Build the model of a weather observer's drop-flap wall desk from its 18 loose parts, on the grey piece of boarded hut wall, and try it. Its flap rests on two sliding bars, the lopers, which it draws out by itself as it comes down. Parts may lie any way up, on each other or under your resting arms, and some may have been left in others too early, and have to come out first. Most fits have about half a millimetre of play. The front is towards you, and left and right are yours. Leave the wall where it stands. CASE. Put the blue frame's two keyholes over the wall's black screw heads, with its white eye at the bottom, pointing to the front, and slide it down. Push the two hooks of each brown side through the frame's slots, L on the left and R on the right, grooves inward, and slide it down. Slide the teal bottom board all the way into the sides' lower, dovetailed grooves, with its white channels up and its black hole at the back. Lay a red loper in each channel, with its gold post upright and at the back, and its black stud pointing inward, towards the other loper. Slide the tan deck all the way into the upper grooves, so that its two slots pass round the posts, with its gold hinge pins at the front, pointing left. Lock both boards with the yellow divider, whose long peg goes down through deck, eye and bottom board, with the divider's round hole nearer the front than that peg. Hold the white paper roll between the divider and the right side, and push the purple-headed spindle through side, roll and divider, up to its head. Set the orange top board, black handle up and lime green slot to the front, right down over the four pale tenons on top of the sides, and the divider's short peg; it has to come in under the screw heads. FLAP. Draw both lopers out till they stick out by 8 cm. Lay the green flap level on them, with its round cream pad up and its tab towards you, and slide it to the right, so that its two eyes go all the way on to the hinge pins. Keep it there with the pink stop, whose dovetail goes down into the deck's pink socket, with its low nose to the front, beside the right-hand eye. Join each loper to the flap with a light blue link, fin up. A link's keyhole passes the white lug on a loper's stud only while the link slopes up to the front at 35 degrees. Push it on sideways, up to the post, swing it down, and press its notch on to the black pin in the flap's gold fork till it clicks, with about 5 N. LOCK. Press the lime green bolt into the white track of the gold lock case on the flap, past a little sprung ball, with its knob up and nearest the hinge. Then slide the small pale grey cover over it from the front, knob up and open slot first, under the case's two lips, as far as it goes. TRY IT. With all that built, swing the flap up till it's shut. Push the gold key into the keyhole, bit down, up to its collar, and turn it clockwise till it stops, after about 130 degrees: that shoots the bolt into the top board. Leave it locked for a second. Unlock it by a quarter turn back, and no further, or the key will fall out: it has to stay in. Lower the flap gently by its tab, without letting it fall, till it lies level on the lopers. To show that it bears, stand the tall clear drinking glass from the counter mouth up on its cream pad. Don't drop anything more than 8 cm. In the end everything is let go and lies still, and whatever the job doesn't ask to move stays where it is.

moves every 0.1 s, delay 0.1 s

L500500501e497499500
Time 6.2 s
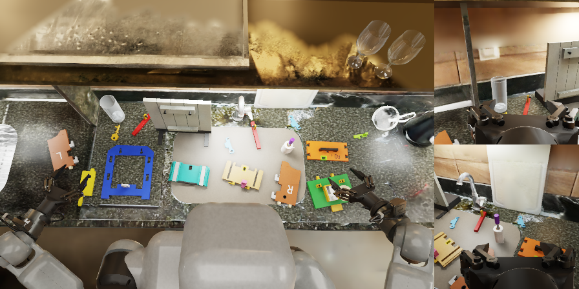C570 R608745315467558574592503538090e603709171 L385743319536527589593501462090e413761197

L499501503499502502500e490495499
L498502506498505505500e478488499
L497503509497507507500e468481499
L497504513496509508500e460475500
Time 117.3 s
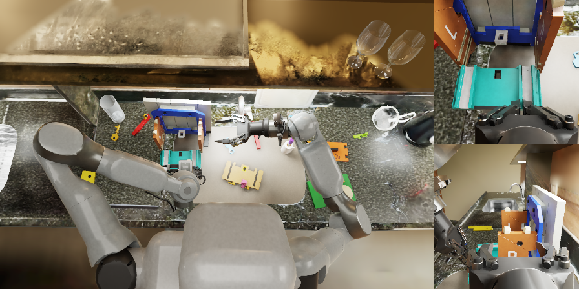C570 R499747354403525502502500600076e610748270 L478781330499588548600501501007e400671314

L502499499
hold
L501499501
L500500502
L500500503e495505499
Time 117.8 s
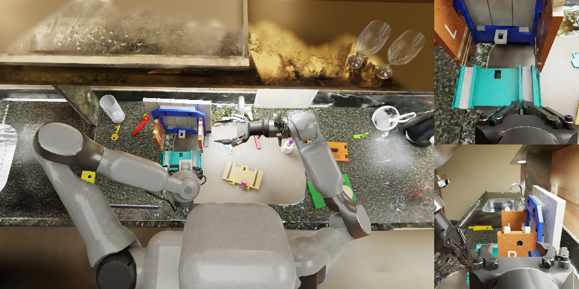C570 R499747354403525502502500600076e610748270 L479780330499588548600500502007e400671314

L500500504e495506498
L500499504
L500499504
L500499504
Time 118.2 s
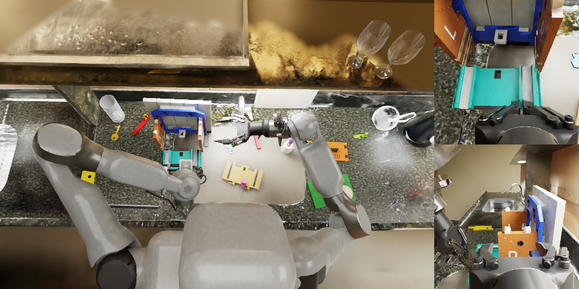C570 R499747354403525502502500600076e610748270 L479780330499588547600500501007e399672314

L500499505
L500499504
L500499503
L500499503
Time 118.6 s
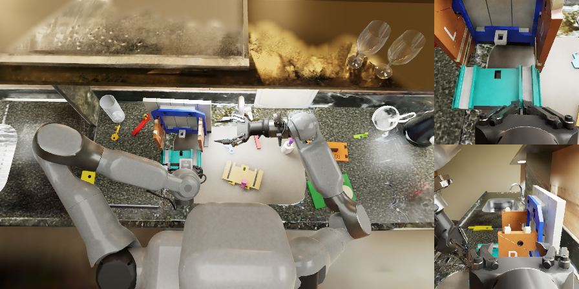C570 R499747354403525502502500600076e610748270 L479780331499588547600500501007e399673314

L500499503
L500499503
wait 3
L500501501501501500495
L499502501
L498502500501501500495
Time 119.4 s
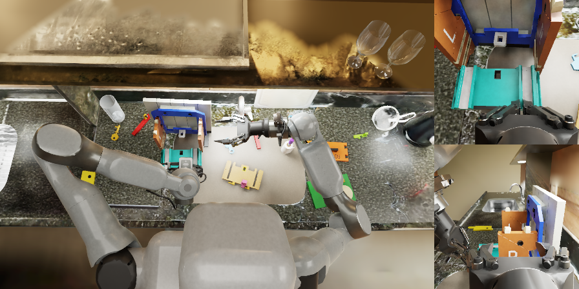C570 R499747354403525502502500600076e610748270 L479780332500588548600500501007e399673314

L498502500500502500495
L498501500
L498501501500502500495
L498501501
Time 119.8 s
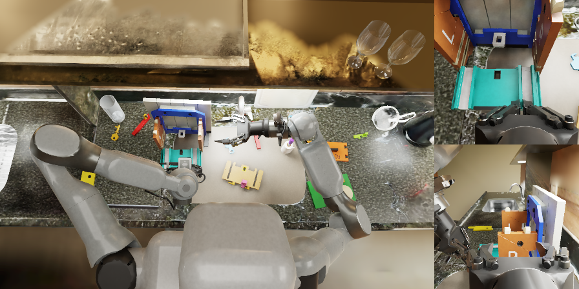C570 R499747354403525502502500600076e610748270 L478781332501588548600499499007e398672313

L498501501
L498501501500501500495
L498501502
L498500502501501501495
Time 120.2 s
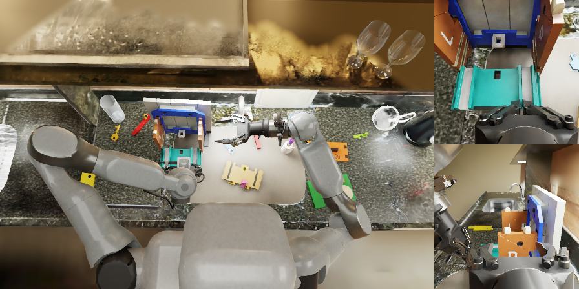C570 R499747354403525502502500600076e610748270 L478781332502588548600499497007e397672312

L498500502501502501495
L499500502
L499500503
L499500504
